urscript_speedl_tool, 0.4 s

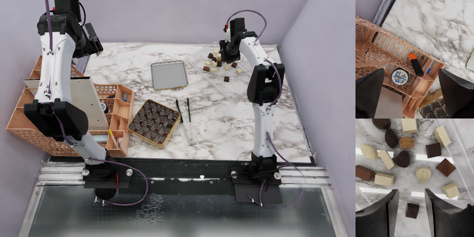R 257 762 763, -8 83 56, 99 -1 15, 38. L -352 546 568, -32 77 55, 87 0 50, 85. Camera 839, 0 88 48, 100 0 0

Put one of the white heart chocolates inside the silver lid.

speedl(in_tool([0.021, 0.035, 0.029, -0.04, 0.02, 0.08]), a=5) # right
rq_move(143) # right
speedl(in_tool([0.000, 0.000, 0.000, 0.00, 0.00, 0.00]), a=5) # left
rq_move(2) # left
